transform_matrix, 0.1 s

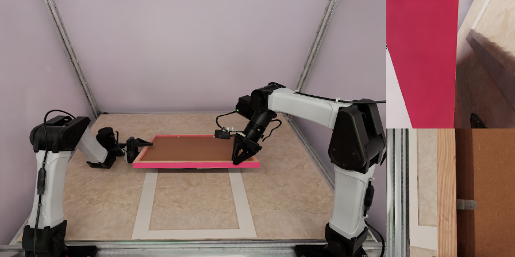R 246 -140 159, -39 47 -79, 89 -1 -45, 14. L 389 192 68, 3 -100 -2, -44 0 -90, 38. Camera -174 3 649, 77 0 -64, 0 -100 -1
right matrix: 0.218 0.895 -0.390 0.246 0.882 -0.010 0.471 -0.140 0.417 -0.446 -0.792 0.159; gripper: 0.014
left matrix: -0.896 -0.443 0.030 0.389 -0.035 0.003 -0.999 0.192 0.443 -0.897 -0.018 0.068; gripper: 0.038

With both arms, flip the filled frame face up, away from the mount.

right matrix: 0.212 0.897 -0.389 0.245 0.878 0.000 0.479 -0.138 0.429 -0.443 -0.787 0.161; gripper: 0.000
left matrix: -0.900 -0.437 -0.004 0.390 0.005 0.001 -1.000 0.189 0.437 -0.900 0.001 0.080; gripper: 0.000
